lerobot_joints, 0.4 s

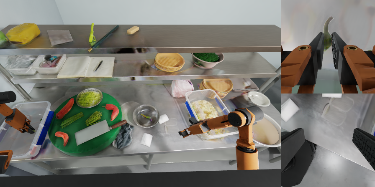R joints 114 -76 -93 -114 27 114 -12, 387 -269 178, 34 18 -92, 46 -89 0, 72. L joints -112 -65 89 -64 -23 88 -96, 472 673 33, 1 0 -100, 95 30 1, 12. Torso joints 54. Base. Camera 58 1 853, 66 -4 -75, -3 -100 2
{"right_j1.pos": 113.7, "right_j2.pos": -76.1, "right_j3.pos": -92.9, "right_j4.pos": -114.4, "right_j5.pos": 26.8, "right_j6.pos": 114.5, "right_j7.pos": -11.6, "right_grip.pos": 100, "left_j1.pos": -112.5, "left_j2.pos": -65.0, "left_j3.pos": 89.2, "left_j4.pos": -63.9, "left_j5.pos": -22.6, "left_j6.pos": 88.4, "left_j7.pos": -95.9, "left_grip.pos": 16, "t1.pos": 54.2, "forward.pos": 0.0, "left.pos": 0.0, "turn_left.pos": 0.0}

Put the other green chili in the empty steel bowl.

{"right_j1.pos": 113.7, "right_j2.pos": -76.1, "right_j3.pos": -92.9, "right_j4.pos": -114.4, "right_j5.pos": 26.8, "right_j6.pos": 114.5, "right_j7.pos": -11.6, "right_grip.pos": 100, "left_j1.pos": -113.2, "left_j2.pos": -64.0, "left_j3.pos": 87.8, "left_j4.pos": -79.7, "left_j5.pos": -23.7, "left_j6.pos": 103.7, "left_j7.pos": -99.2, "left_grip.pos": 14, "t1.pos": 54.2, "forward.pos": 0.0, "left.pos": 0.0, "turn_left.pos": 0.0}
